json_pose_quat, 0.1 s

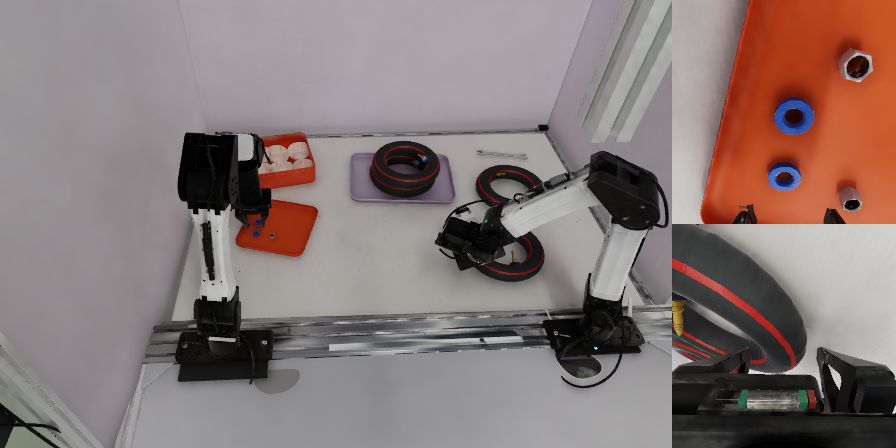R 230 -193 37, 64 -21 -74, -11 93 -35, 64. L 344 358 43, -2 0 -100, 5 -100 0, 32. Camera -560 187 939, 71 -3 -71, -4 -100 0
{"right": {"position": [0.230, -0.193, 0.037], "rotation": [0.329, -0.113, 0.925, -0.151], "gripper": 0.064}, "left": {"position": [0.344, 0.358, 0.043], "rotation": [0.001, 1.000, 0.027, -0.008], "gripper": 0.032}}

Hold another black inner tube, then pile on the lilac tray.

{"right": {"position": [0.229, -0.198, 0.030], "rotation": [0.322, -0.117, 0.925, -0.163]}, "left": {"position": [0.343, 0.358, 0.043], "rotation": [0.001, 1.000, 0.027, -0.009], "gripper": 0.033}}
